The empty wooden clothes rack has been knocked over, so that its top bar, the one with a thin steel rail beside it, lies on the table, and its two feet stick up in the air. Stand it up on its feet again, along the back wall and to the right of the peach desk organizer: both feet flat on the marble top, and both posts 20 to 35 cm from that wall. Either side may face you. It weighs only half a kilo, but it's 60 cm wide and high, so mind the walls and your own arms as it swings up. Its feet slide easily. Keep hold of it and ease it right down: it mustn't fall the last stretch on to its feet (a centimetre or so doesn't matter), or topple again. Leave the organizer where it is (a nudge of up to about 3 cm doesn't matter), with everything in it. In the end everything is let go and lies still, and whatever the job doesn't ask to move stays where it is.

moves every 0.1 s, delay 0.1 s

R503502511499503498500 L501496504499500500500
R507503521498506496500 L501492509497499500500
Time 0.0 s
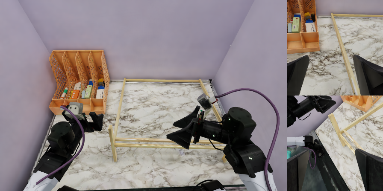C551 R527624314409514540541550576087 L445650343516516598598483487087

R514507539496512493495 L504486518494498500500
R520507552496516490495 L506474525492498500500
R530510563496520486492 L510474534488498500491
R538514569495521483495 L511479538484497501491
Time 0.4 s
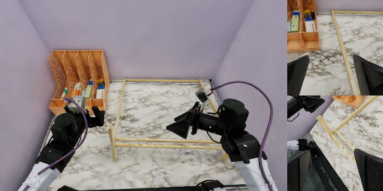C551 R530629326415523547552554567082 L447649348515524596598484489086

R547521569493522481492 L514493537479497501489
R552524566493521479495 L515504535477498502495
R557529559492519478492 L514517529475498503492
R560532554490518477495 L515525524474499504495
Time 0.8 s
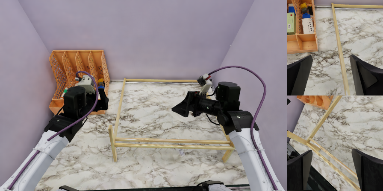C551 R542638349432542560573550547074 L451647362513542590599484493073

R564536548489516477492 L516530518473499504492
R567537543488515477495 L517531514473500504495
R570540535486513477492 L517534509474500504492
R572541529485511478495 L517537506474500504495
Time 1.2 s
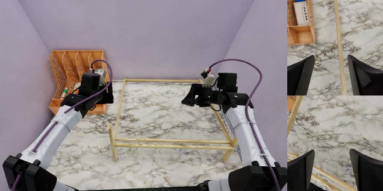C551 R560651366453563562588539526065 L456657371510564576599488497065

R573542522483509478492 L516539501474500504493
R574543516482508479495 L516540499473500505500
R575544508481506479492 L515542495473500505492
R575545502479505480495 L514542492473500505495
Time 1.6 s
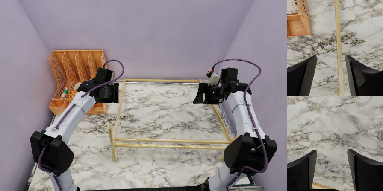C551 R581667375473581553596526510056 L460670376506582557600493499057

R571543495479503482494 L511541487474499505495
R566539491480502484500 L509538485475499505500
R555532487482500487500 L506531484479498504500
R547525485484500489500 L505525484481498504500
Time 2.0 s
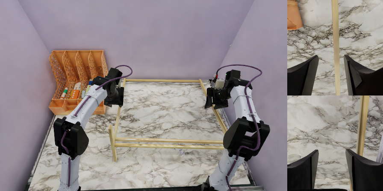C551 R602683376489593536599512500050 L464684376501593537600499500051

R535515488488499491500 L503516484486498503500
R526509489490498493500 L503509487489499502500
R516502492494498495500 L502503488492499501500
R509497495497498496500 L502498492495499500500
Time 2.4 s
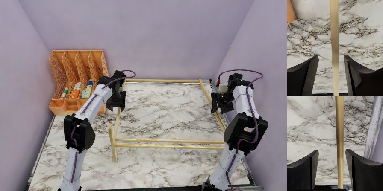C551 R612691374496597524600505498050 L465691373497597524600502501051

R505495497498498497500 L502497493497499500500
R504495498 L502497494
R504495498 L502497495
R503495499 L502497495
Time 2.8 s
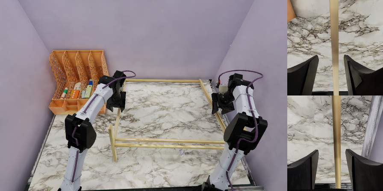C551 R613691373497597522600503499050 L465691373497597522600503501051

R503496499 L502497496
R502498499 L502499497
L502500499
L501501500
